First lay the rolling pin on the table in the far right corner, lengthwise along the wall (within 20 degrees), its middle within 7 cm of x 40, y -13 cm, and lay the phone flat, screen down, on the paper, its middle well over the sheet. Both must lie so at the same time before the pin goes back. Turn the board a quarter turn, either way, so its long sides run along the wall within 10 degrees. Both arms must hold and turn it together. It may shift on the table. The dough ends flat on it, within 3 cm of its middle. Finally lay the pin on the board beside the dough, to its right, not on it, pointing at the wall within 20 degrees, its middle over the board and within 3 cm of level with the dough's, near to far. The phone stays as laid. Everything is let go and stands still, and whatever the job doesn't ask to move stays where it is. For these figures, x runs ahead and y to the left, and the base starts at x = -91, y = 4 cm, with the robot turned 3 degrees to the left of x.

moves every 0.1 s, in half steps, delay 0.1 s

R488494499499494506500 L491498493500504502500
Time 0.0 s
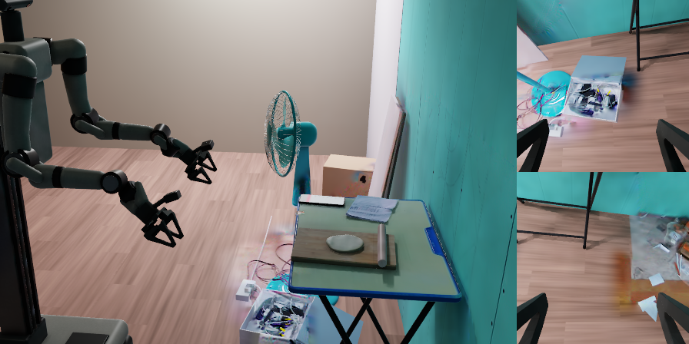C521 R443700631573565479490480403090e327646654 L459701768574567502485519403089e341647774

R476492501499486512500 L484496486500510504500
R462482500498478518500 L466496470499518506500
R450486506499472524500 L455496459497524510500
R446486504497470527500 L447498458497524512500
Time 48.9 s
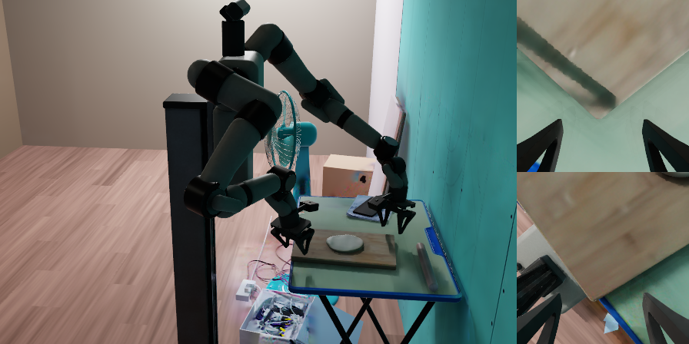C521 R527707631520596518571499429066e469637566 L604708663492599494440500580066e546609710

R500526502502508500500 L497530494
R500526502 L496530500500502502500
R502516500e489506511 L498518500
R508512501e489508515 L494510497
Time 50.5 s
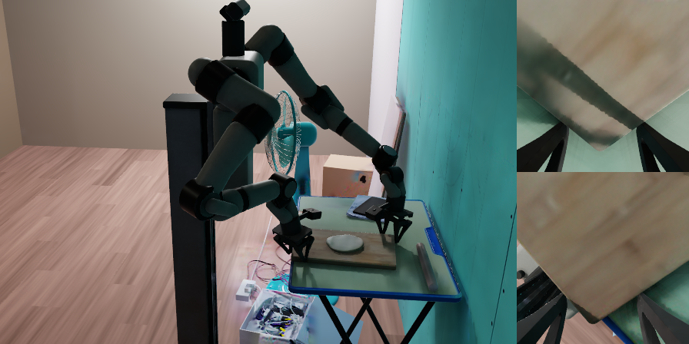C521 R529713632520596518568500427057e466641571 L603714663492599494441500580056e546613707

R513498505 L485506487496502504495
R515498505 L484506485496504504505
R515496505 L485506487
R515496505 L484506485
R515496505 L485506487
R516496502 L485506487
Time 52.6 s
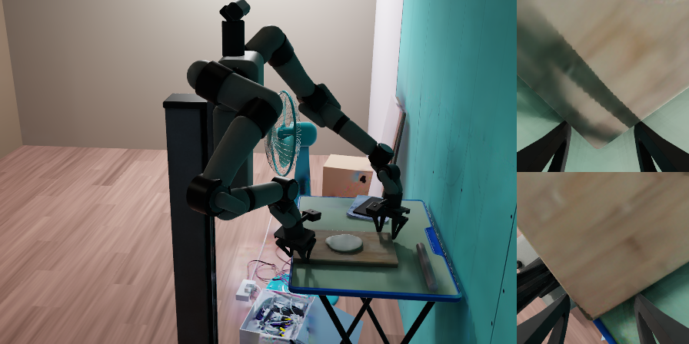C521 R530713628518595526578502438052e473633560 L600713668488598487429501571052e543612713

R532494477499488490500e541466468 L471512511495490509500
R534494478499486490500e545464467 L471510513495488509500
R540492476501486490500 L471512513497488508500
R538492476501488492500 L471512511497488508500
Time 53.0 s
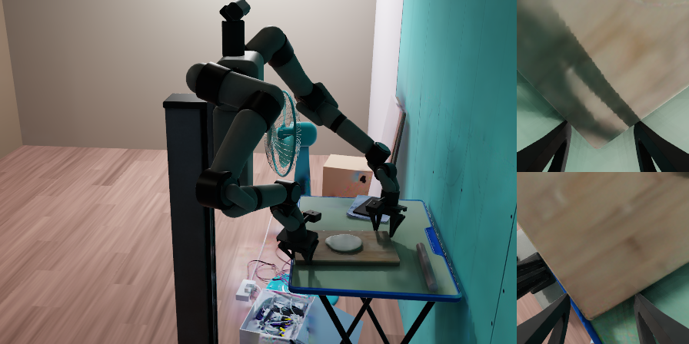C521 R532713625517594529583502445052e478628555 L599713670487598483424501565052e542612716

R536492478501488490500 L469510509495488509500
R534492482501486490500 L469510511495488509500
R536492482501486492500e532470483 L467512509495490509500
R536492482501486492500e537470484 L469510507495490509500
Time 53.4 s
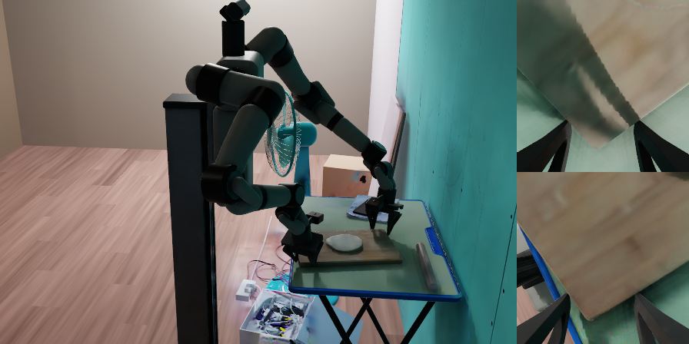C521 R534713622515594532588502453052e481623552 L597713673486597479418501557052e540612719

R541490484501486492500 L469510507495488509500
R540492482499486492500 L467510508493488509500
R539492484499486492500 L467510508493488507500
R541490484499486492500 L464510506493488507500
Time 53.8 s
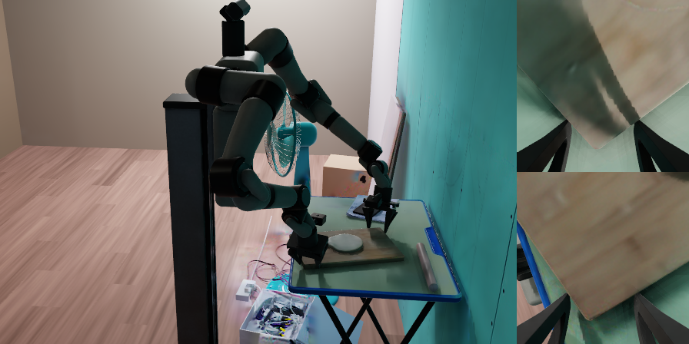C521 R537713620511593534593502463052e486619550 L594713676487595473412501548052e537611724

R541490484499486492500 L464508504495488509500
R539490486499484494500 L464508504497488506500
R537490490501484494500 L466508502497490506500
R537490490501484494500 L466508502497488506500
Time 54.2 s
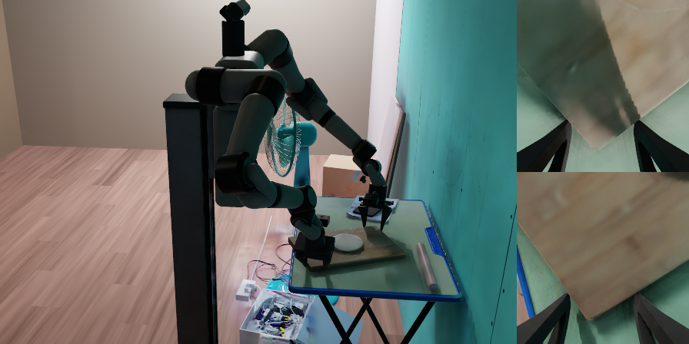C521 R541713616508593535596502472052e489616549 L591713679488594469408501538051e534610728

R539492490499484494500 L466508502496488504500
R539492490499484494500 L464508502498488504500
R538490496501484494500 L462508502498488504500
R538490496501484494500 L462508500496486504500
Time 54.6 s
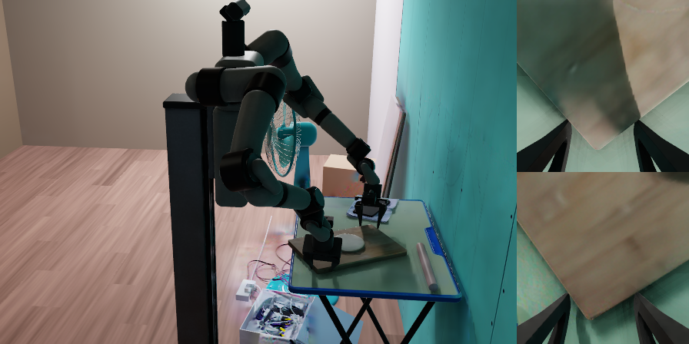C521 R546713614504593535599502483052e492614548 L589713681492594468404502528051e532609731

R538492496501484494500 L462508500497486506500
R540492498503484494500 L464506498499486506500
R542492498503484494500 L464506498498488504500
R544490497501484494500 L461506496496488504500
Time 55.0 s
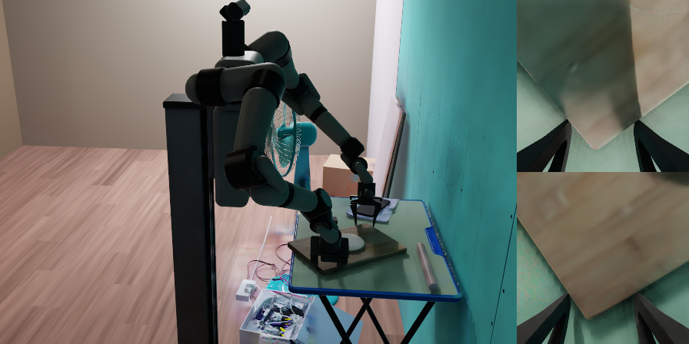C521 R549712613501593537600502493052e495613548 L586713683495594467402502518052e529607734

R546490497501484494500 L461506494497486506500
R546490497501484494500 L461506492497486506500
R546490499501484494500 L461504490496488504500
R544488501501484494500 L461504490496488504500
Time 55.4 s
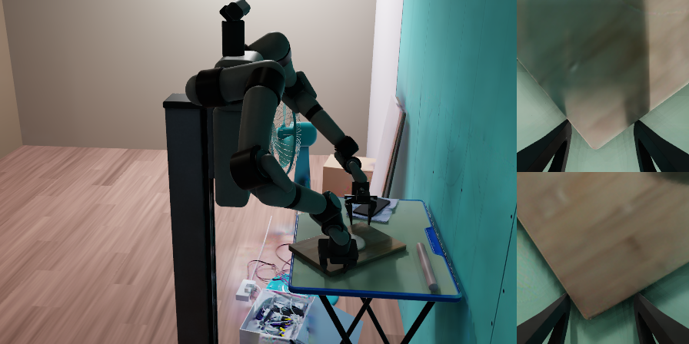C521 R553713611496593536600502504052e498613549 L583713685499594466400502507051e527606737

R546488501501484494500 L461504490494488505500
R545490503503484494500 L463504488494488505500
R545490505503484494500 L462504486496486504500
R543490508503484494500 L460504486496486504500
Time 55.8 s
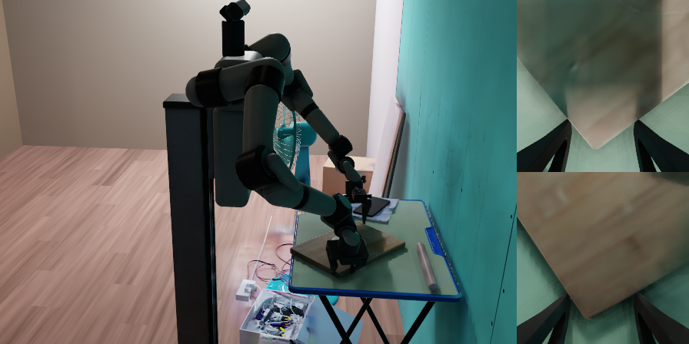C521 R559713609492593536599502517052e501614551 L579713687504594465400502494051e524605739

R543490508503486494500 L460504484494488505500
R541490510501486494500 L460504482494488505500
R539490512501484494500 L460504482495488507500
R539490512501484494500 L460502482495488507500
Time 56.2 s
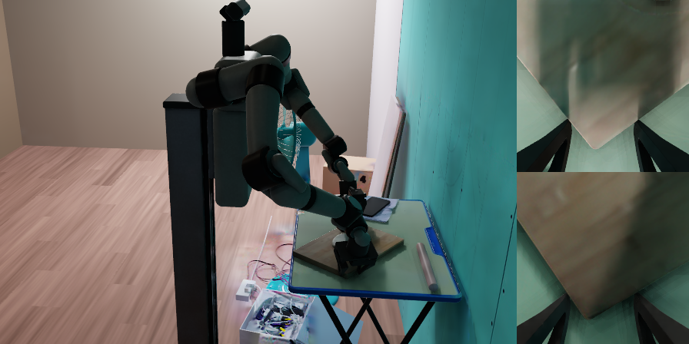C521 R563713608490593534597501526052e504615553 L576713687508593465401503485051e522604741

R539490512499484494500 L460502480494488505500
R536490514500484496500 L460502478496488504500
R536492516502484496500 L461502478498488504500
R536492516501484494500 L461502478499488506500
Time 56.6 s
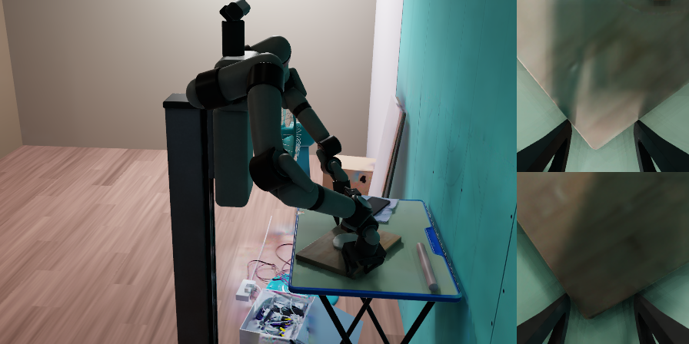C521 R568713608487594530593501537052e508616555 L572713688511594467403503474051e520603742

R536490518501484494500 L461502476497488506500
R534490521501484494500 L461500476497488506500
R532492521501484494500 L461500476497488506500
R531490523502484496500 L463500476499488506500
